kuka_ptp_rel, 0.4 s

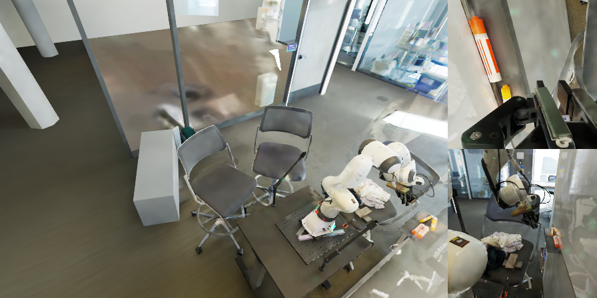R joints -8 8 -5 -131 -41 141 28, 523 -193 205, 5 -44 -90, 19 89 -42, 21. Camera -1005 -416 1484, 33 67 -66, 90 -44 0

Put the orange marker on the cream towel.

PTP_REL {A1 -2.45, A2 5.69, A3 -0.71, A4 7.34, A5 2.28, A6 -1.00, A7 -6.92}
